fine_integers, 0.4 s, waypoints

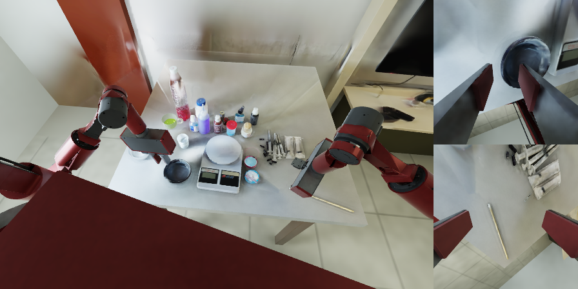R 482 -141 107, 34 0 -94, 90 -28 33, 92. L 393 332 71, 1 -25 -97, 6 -97 25, 32. Base. Head 19 54. Camera 93 23 711, 55 19 -81, 33 -94 1
48170,-14134,10700,23263,17351,4101,9176,39261,33197,7100,28923,857,54,3229,0,0,0,3399,9488

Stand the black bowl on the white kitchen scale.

48184,-14123,10718,23252,17353,4119,9161,38626,33411,6420,28893,901,-20,3200,-1,0,7,3375,9474
